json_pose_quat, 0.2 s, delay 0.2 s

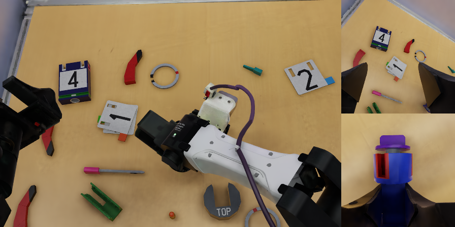R 315 17 29, 58 -30 -76, -45 -89 0, 31. L 288 319 286, 93 22 -31, 33 -87 38, 85. Camera 2 -2 854, 43 12 -90, 6 -99 -10
{"right": {"position": [0.315, 0.017, 0.029], "rotation": [0.082, 0.913, -0.218, 0.336], "gripper": 0.031}, "left": {"position": [0.288, 0.319, 0.286], "rotation": [0.053, 0.768, 0.254, 0.585], "gripper": 0.085}}

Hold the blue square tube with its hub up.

{"right": {"position": [0.322, 0.012, 0.024], "rotation": [0.093, 0.895, -0.232, 0.370], "gripper": 0.017}}
